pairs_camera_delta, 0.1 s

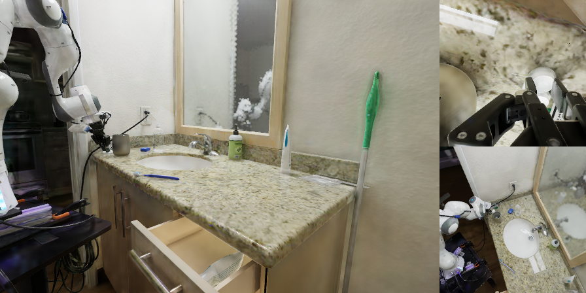R -622 18 1190, 15 88 45, -87 -10 49, 26. Camera 240, 2 -99 -16

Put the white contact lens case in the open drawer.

position x=-1 y=-26 z=-8 rotation rx=-0.1 ry=+0.0 rz=+0.0 grip=-26
